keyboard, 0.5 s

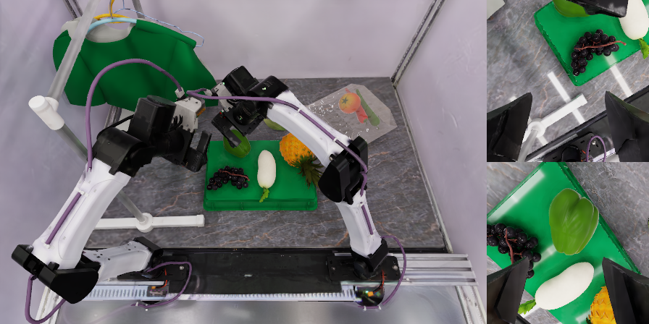R -31 756 534, -38 88 30, 62 0 79, 83. L -154 658 413, 37 73 57, 85 -2 -52, 84. Camera 942, -3 87 50, 100 3 0

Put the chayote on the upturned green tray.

R> a1 r1 s1 q1
